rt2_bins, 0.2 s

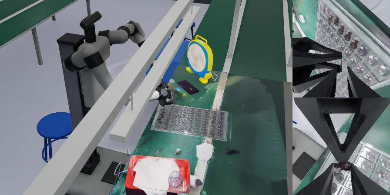R 366 193 75, -37 54 -76, 83 56 0, 26. L 349 218 87, 43 -62 -66, -37 54 -75, 15. Camera 825 -1459 1285, -27 78 -56, 94 33 0

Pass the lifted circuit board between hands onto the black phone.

0 128 128 128 128 128 128 200 130 124 124 126 127 127 227
